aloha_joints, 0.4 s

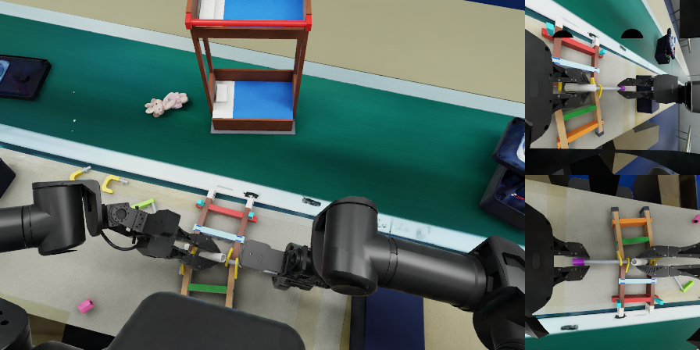R joints -62 -42 77 -137 -77 85 -7, 247 -53 38, 0 23 -97, 100 3 0, 20. L joints -51 84 -87 -134 35 15 -28, 242 108 48, 3 -71 -71, -100 -4 -1, 19. Camera 126 -43 881, 38 10 -92, 25 -97 0
[-0.882, 1.466, -1.514, -2.333, 0.613, 0.258, -0.497, 0.18, -1.090, -0.735, 1.339, -2.391, -1.345, 1.481, -0.124, 0.18]

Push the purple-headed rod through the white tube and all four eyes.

[-0.878, 1.460, -1.517, -2.332, 0.612, 0.258, -0.498, 0.00, -1.099, -0.729, 1.342, -2.392, -1.362, 1.457, -0.134, 0.00]
